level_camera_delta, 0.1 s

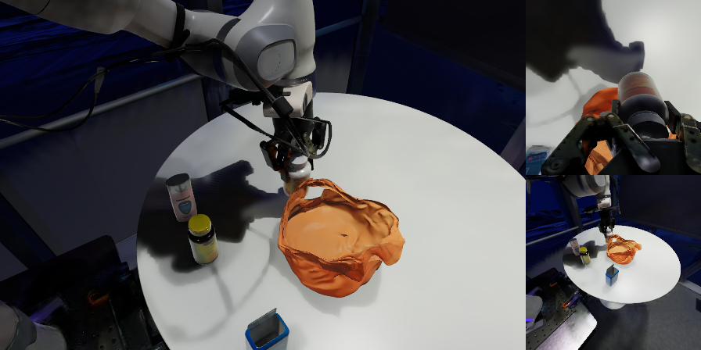R 70 511 499, 12 98 -15, 84 -2 55, 57. Camera 617, 0 72 69, 100 0 0

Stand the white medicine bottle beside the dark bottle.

R483404483500497504460
